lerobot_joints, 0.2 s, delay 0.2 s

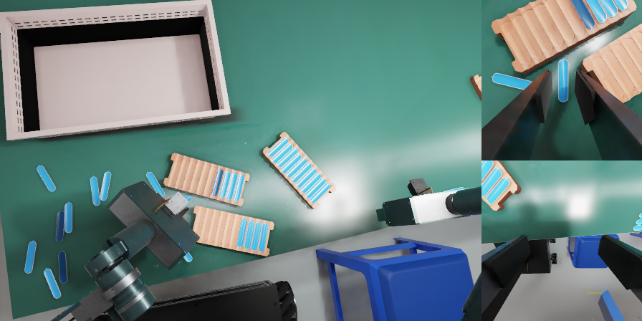R joints -71 72 100 -112 16 134 -4, 421 -426 116, -2 -2 -100, -1 -100 2, 80. L joints -115 -95 150 -86 -16 78 -10, 500 15 34, 26 -34 -90, -80 -60 0, 25. Camera 444 3 797, 17 -17 -97, -15 -98 15
{"right_j1.pos": -70.9, "right_j2.pos": 72.3, "right_j3.pos": 99.6, "right_j4.pos": -111.5, "right_j5.pos": 16.2, "right_j6.pos": 133.6, "right_j7.pos": -3.8, "right_grip.pos": 100, "left_j1.pos": -115.3, "left_j2.pos": -95.3, "left_j3.pos": 149.6, "left_j4.pos": -86.4, "left_j5.pos": -15.5, "left_j6.pos": 78.4, "left_j7.pos": -9.6, "left_grip.pos": 31}

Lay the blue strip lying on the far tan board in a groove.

{"right_j1.pos": -70.9, "right_j2.pos": 72.3, "right_j3.pos": 99.6, "right_j4.pos": -111.5, "right_j5.pos": 16.2, "right_j6.pos": 133.6, "right_j7.pos": -3.8, "right_grip.pos": 100, "left_j1.pos": -113.8, "left_j2.pos": -96.1, "left_j3.pos": 148.6, "left_j4.pos": -84.6, "left_j5.pos": -14.2, "left_j6.pos": 76.8, "left_j7.pos": -8.3, "left_grip.pos": 29}
